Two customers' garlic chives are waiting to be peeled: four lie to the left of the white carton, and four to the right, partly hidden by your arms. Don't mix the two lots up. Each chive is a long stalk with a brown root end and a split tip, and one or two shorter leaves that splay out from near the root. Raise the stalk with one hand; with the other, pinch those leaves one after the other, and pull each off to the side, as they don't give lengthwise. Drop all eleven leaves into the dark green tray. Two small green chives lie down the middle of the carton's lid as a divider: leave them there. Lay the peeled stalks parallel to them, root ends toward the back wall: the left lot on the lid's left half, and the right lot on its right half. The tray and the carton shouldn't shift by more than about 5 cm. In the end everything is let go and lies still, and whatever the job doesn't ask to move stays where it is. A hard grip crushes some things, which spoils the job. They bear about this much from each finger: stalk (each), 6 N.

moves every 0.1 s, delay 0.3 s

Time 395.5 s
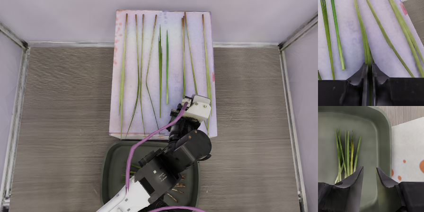C578 R488674218433564539506453588021 L521651279525542587595508469006

L497491498500505499500
L496491498501503499500
L495492499
L495492499
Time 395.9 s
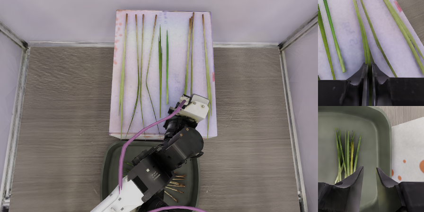C578 R488674218433564539506453588021 L521651278530542586593508464006

L496492500
L497493501
L498496501
L498498502
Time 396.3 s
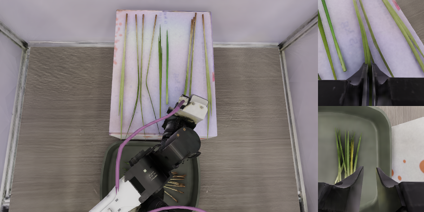C578 R488674218433564539506453588021 L520650278533542584592508461006

L498499502
L498499502
hold
hold
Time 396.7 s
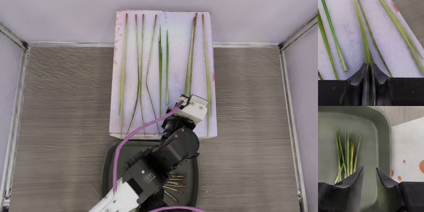C578 R488674218433563539506453588021 L520649278533542585592507461006

hold
L499500501501497500500
L499499502502495500500
L499499503503491499500
L500501504503487499500
L501503505502486498500
L506505504501486498500
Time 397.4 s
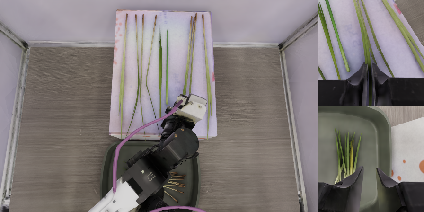C578 R488674218433563539506453588021 L519648279529540587593509464006

L509509503499488499500
L508514502497490500500
L506519499495493502500
L506520498494496502500
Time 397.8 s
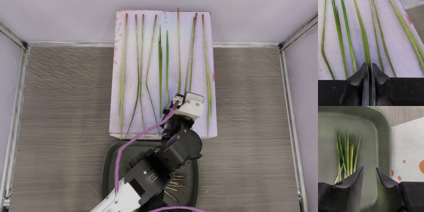C578 R488674218433563539506453588021 L517645281519535592597507477006

L507518497495498502500
L508518496495499502500
L508518496496499503500
L508517496496500503500
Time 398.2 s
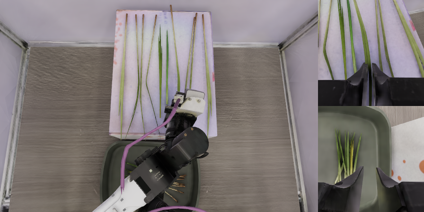C578 R488674218433563539506453588021 L517645282514536592598506483006

L508516496496500502500
L505512497497501502500
L502504499
L500498500
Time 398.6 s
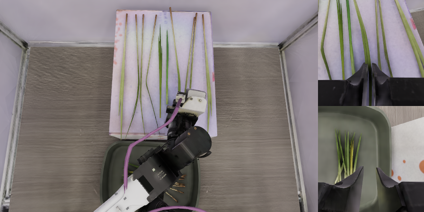C578 R488674218433563539506453588021 L519649281512539591598508483005

L500497500
L500497500
L500497500
L500497501
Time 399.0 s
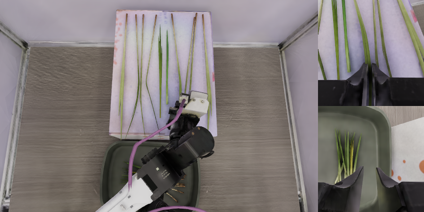C578 R488674218433563539506453588021 L519650281512540591598509483005

L500497500
L500497500
L500497501
L500497501
L500497500
L500496500501500499514
L500494500501500499510
L500490500503500499508
L500485501504500499500
L500473499507500498500
L500462497510500498500
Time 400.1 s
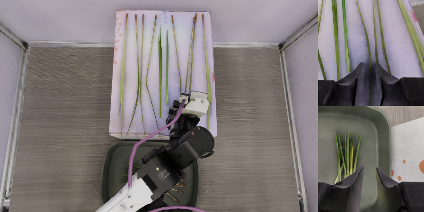C578 R488674218433563539506453588021 L519650281512540591598509483016

L500450493513500497500
L499439488516499496500
L487445478513499496500
L474457471510499497500
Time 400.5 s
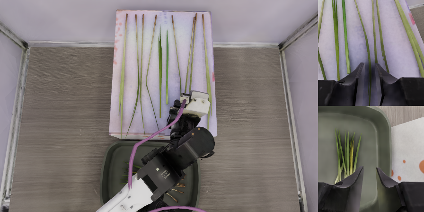C578 R488674218433563539506453588021 L520647281513536592598509483016

L459472462505498499500
L452481458503498501500
L457486459502498501500
L462490462
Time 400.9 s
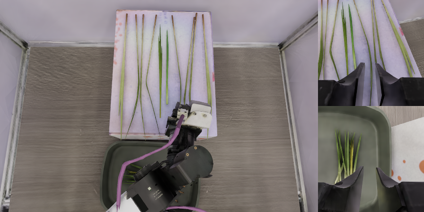C578 R488674218433563539506453588021 L515633273515527595598506483016

L472495472
L478502480
L487508489499498503500
L493512493499499504500
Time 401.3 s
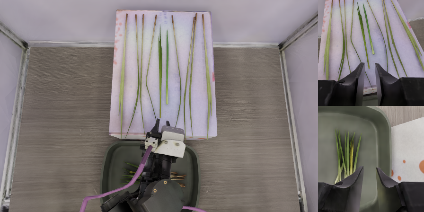C578 R488674218433563539506453588021 L502626260515523596598505483016

L496512496498499504500
L497512497498499503500
L496509497
L496508497499499503500
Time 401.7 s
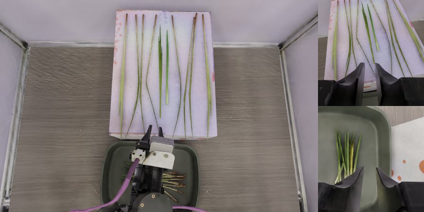C578 R488674218433563539506453588021 L500626259515523596598505484016

L497508497499499503500
L498505498
L498502499
L498502499
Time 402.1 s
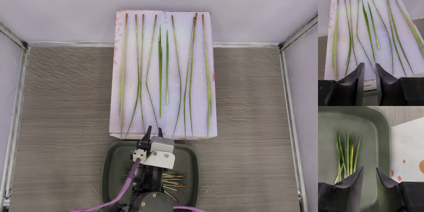C578 R488674218433563539506453588021 L500628258514524596598507484016

L498501499
hold
hold
hold
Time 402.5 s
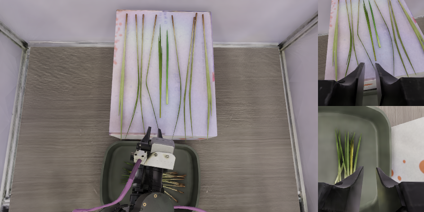C578 R488674218433563539506453588021 L499628258513524596599507485016

hold
hold
hold
hold
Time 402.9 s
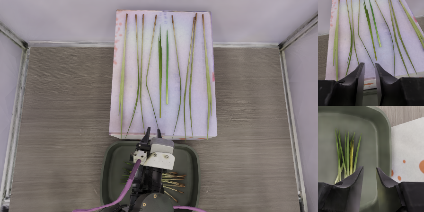C578 R488674218433563539506453588021 L499628258513524596599508485016

hold
hold
hold
hold
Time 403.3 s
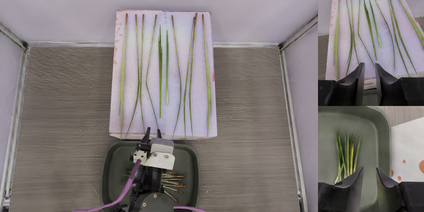C578 R488674218433563539506453588021 L499628258513525596599508485016

hold
hold
hold
hold
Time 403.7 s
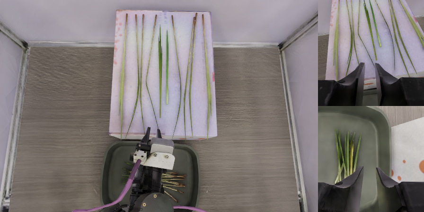C578 R488674218433563539506453588021 L499628258513525596599508485016

done
